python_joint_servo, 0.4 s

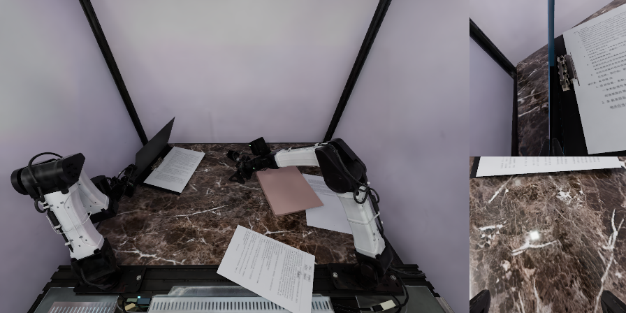R joints 40 129 92 -7 -26 -23, 418 7 73, 24 73 -63, 95 -33 -1, 92. L joints 24 113 24 74 29 37, 399 485 66, 96 -11 -25, -22 -85 -47, 1. Camera -165 3 675, 76 0 -65, 0 -100 -1
right.servo_j([0.695, 2.255, 1.602, -0.124, -0.450, -0.403])
right.gripper.move(0.092)
left.servo_j([0.415, 1.966, 0.420, 1.294, 0.509, 0.645])
left.gripper.move(0.001)

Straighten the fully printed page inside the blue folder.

right.servo_j([0.668, 2.151, 1.480, -0.185, -0.401, -0.358])
left.servo_j([0.402, 1.981, 0.416, 1.284, 0.487, 0.673])
left.gripper.move(0.000)
